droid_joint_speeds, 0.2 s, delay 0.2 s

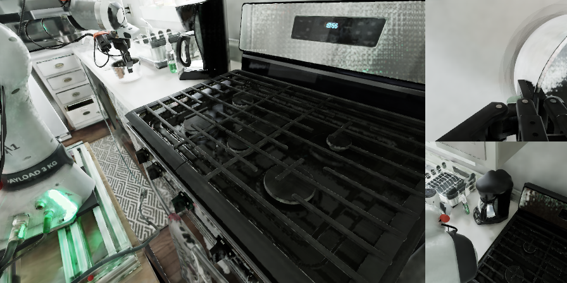R joints 38 36 18 -102 -3 148 61, 402 587 63, 0 25 -97, 12 96 25, 7. Camera 125 -504 361, 43 67 -61, 79 -61 -12

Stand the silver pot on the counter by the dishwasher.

[0.03, -0.01, -0.03, 0.00, 0.05, 0.01, -0.04, 1.00]
